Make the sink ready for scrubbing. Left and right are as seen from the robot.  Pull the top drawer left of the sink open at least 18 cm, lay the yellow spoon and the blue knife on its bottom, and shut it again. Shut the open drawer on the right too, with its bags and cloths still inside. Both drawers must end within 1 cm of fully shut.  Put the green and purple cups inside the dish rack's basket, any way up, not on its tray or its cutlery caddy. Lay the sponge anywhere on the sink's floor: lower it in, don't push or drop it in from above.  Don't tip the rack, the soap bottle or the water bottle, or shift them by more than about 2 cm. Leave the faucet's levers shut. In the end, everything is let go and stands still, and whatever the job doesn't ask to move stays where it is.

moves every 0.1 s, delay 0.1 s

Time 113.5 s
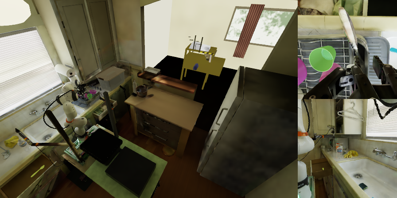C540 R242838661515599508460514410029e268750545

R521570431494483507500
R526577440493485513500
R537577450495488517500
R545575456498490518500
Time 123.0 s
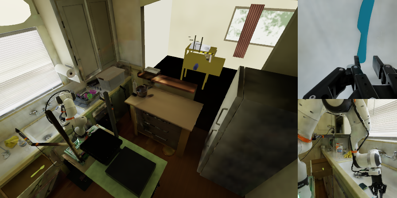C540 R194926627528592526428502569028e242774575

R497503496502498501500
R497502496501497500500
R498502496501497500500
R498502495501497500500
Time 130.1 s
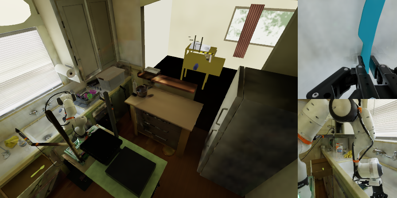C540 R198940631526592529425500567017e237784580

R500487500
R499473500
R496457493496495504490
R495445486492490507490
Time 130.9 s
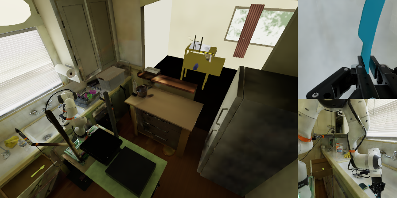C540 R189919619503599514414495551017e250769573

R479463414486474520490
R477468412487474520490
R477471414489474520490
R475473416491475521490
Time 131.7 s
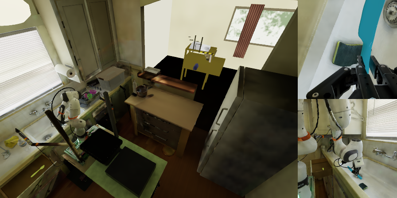C540 R173902566463592484407463503017e268761569

R465468412494473523490
R466466411495472523490
R469465410497470522490
R471465409499469522490
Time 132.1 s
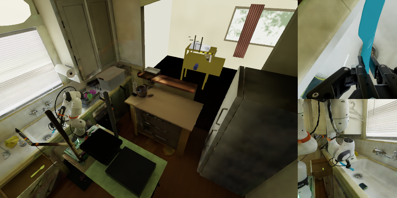C540 R165894540453582469419445478017e269764574

R475467408501466522490
R478468407503465521490
R482472406506463522490
R484475405508462523490
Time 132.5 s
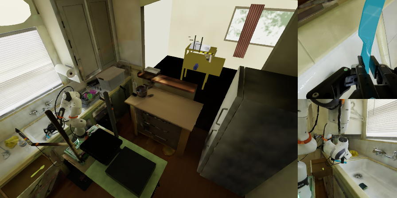C540 R160887512451574454445433450017e261767575

R486481405510460524490
R487486407512459525490
R488493409514458528490
R489496410515458530490
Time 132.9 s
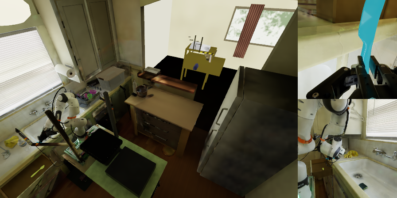C540 R160883482457569442489432427017e245768568

R491502409515457531490
R492504408516457532490
R494509408516456534490e448507425
R496514408516455535490
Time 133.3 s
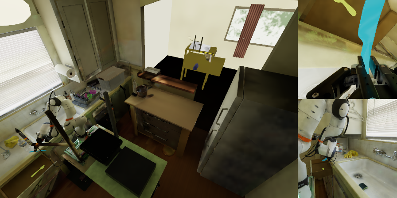C540 R161885454465568435542449425016e227769552

R500523411516455534490
R503530413517454533490
R508542428516459526490
R512553442517464520490
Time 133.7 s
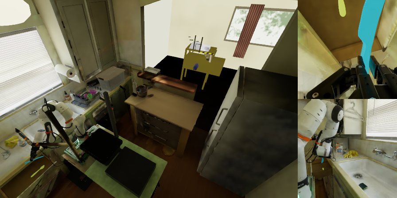C540 R165891429474570433585483449016e217772532

R517570470520473509490
R520582491523480501490
R518582507523490494490
R515579515522498490490
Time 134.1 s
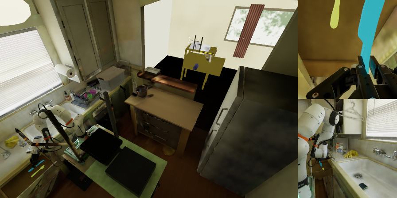C540 R173911424486582444595496469016e212777517

R507569509517501492490
R500561501513502494490
R496552494508502496490
R494546490505501497490
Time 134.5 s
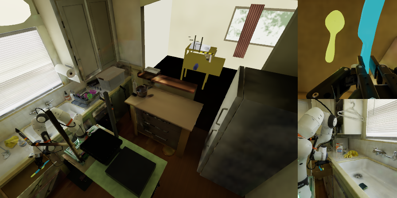C540 R176927428491589456594493467016e209783509

R494539490504501498490
R493533492503500499490
R494527493
R495522493
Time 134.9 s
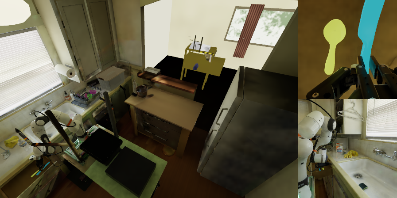C540 R175934427492590457594492466016e206788505

R496518493
R497515494
R497513494
R498512495
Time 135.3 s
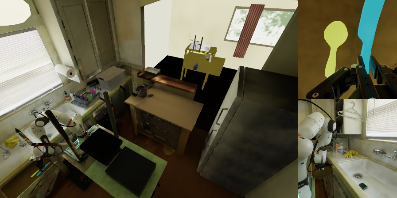C540 R174936426492590458594492466016e206790504

R498512495
R498512495
R499510495
R499508496
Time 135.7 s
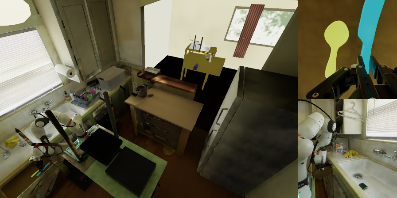C540 R174938425492591458594493467016e205791503

R499504498
R499501501
R500499502
R501498502
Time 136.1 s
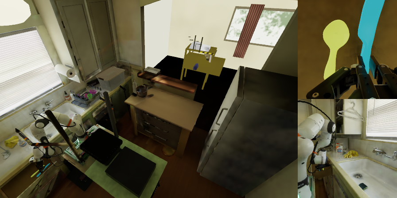C540 R173939425492591458594493467016e205792501

R501498502
R501498502
R501498502
R501498502
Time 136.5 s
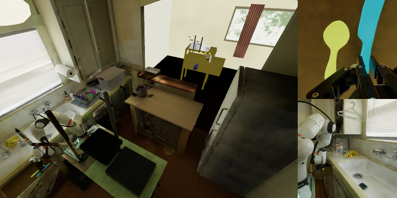C540 R173939425492591459594492466016e205792501

R501498501
R501497501
R501497501
R501497501500500500514
R501498501500500500514
R502498501500500500514
R502499501500500500506
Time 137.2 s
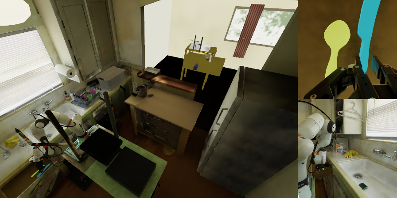C540 R173939425492591459594493466031e205792502

R503499501
R502500501
hold
hold
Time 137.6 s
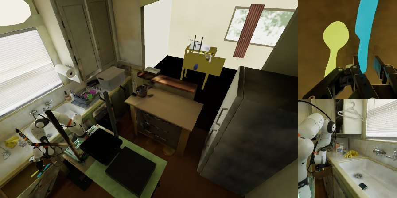C540 R174939425492591459594492466031e205791502

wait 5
R500488505
R501475511
R504460515
R508448517499499500500
R519439519499496502500
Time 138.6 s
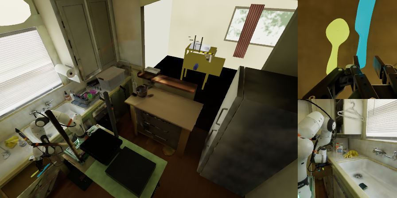C540 R174931427491590458594493466031e208785506

R528434520498492504500
R544441520498485508500
R556450519497479512500
R567466514498473514500
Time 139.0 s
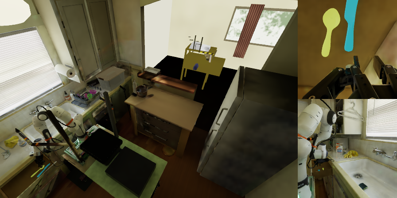C540 R184914431491588454597498477031e216773512

R573478509499468515500
R574490504501466513500
R573496500503465512500
R566508497504466509500
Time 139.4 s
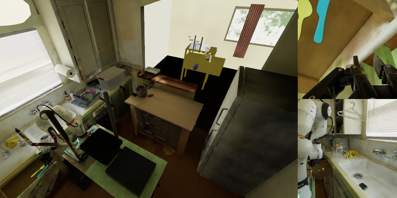C540 R208911432497589454599508510031e225765508

R559517496504467507500e506504475
R541527495503474505500
R526535495502480503500
R511542495501488501500
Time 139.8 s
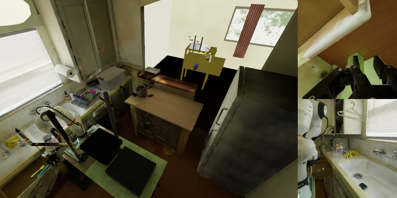C540 R225916431505591459592512538031e228765500

R503545492500492500500
R490535494500494501500
R481526496500495502500
R474516499501496503500
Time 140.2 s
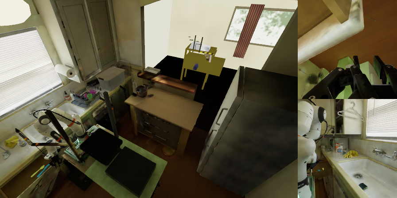C540 R226925433508592462589510544031e224770495

R471510502502496503500
R471507505503495503500
R471506506504494503500
R470504507505494503500
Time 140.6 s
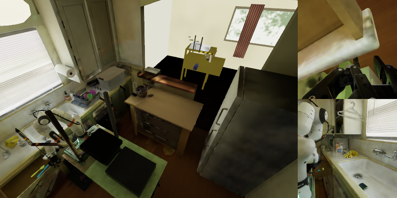C540 R219927436507594465588511546031e222772497

R469503507505494503500
R455502514508493506500
R442502520511492507500
R432501525513491509500
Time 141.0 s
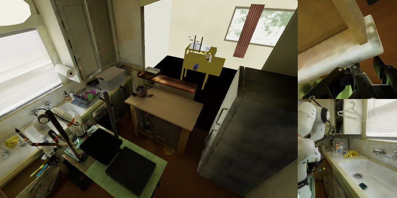C540 R213928439507596473585509552030e221771502

R426500528514491510500
R425500528514491511500
R426499526514490511500
R428499525515490512500
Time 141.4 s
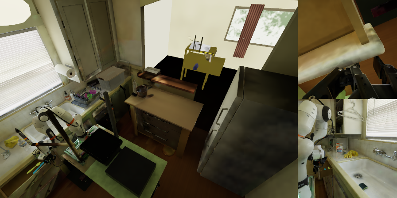C540 R196929450500599488580507559030e221769506

R429499525516490512500
R429499524517490513500
R429499523517489513500
R436499520516490512500
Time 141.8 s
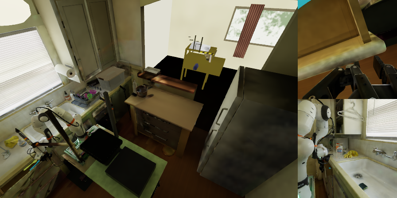C540 R179929459490599505574504567030e222769504

R443500517514492510500
R456502511511494508500
R466505507508496506500
R475507503506497504500
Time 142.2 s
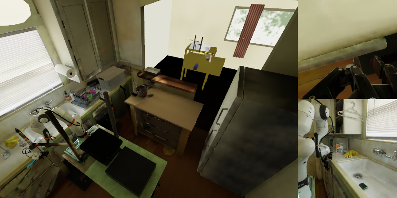C540 R167926465480597516570503572030e223769501

R481509501505498502500
R485509499503498501500
R486509499502499501500
R486509499
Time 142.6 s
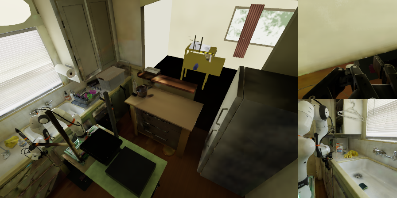C540 R165926466478596518569502573030e223770500

R486509499
R486509499
R486509499
R487508500
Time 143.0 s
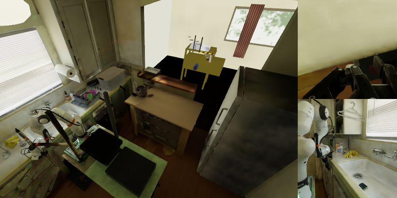C540 R165927465478596519568501573030e222770500

R487506501
R488504502
R488502503
R489500503
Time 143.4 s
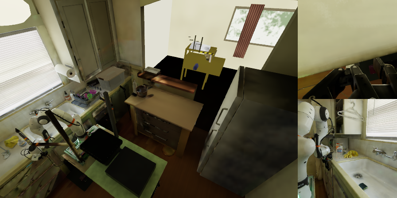C540 R165929465478596519568501573030e221772499

R489499504
R489499504
R489499504
R489499504
R489499504
R489499504
R489499504
R489499504
R501499500
R514498496499502500500
R533497497496506496500
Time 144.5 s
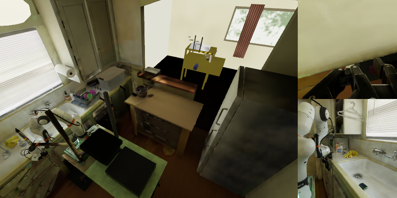C540 R165929465478596519568501573030e221772499

R553495498493509491500
R561494500492511488500
R563490502490511487500
R552488503491509489500
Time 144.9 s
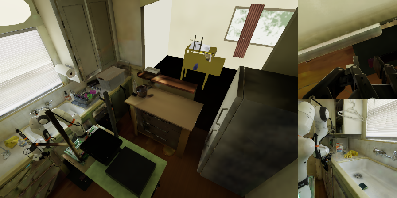C540 R174930465486597517576499565030e222770501

R542488504492506491500
R534489502493504493500
R530490499494502494500
R527491496494500495500
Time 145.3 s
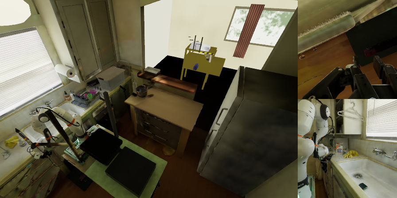C540 R179929467492599514580498560030e223768504

R524492494495499496500
R522492494495499496500
R521492494496499496500
R520493494496499497500
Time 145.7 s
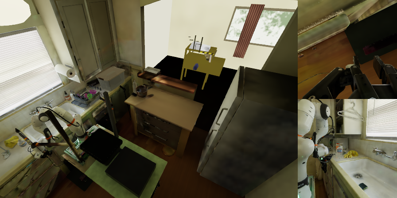C540 R180928467493599513581498559030e223767505

R520493495496498497500
R518493497497499498500
R513495499
R507497500
